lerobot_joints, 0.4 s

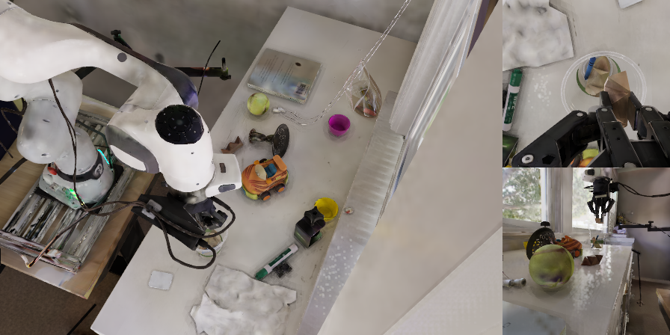R joints 17 -20 -30 -129 -11 112 -85, 443 -136 143, 0 0 -100, -98 22 0, 20. Camera 679 -485 1009, -18 50 -85, 94 33 0
{"j1.pos": 16.6, "j2.pos": -20.0, "j3.pos": -30.4, "j4.pos": -129.0, "j5.pos": -10.7, "j6.pos": 111.8, "j7.pos": -84.9, "grip.pos": 23}

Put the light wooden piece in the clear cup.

{"j1.pos": 16.7, "j2.pos": -18.9, "j3.pos": -31.0, "j4.pos": -127.9, "j5.pos": -10.3, "j6.pos": 112.2, "j7.pos": -85.7, "grip.pos": 0}
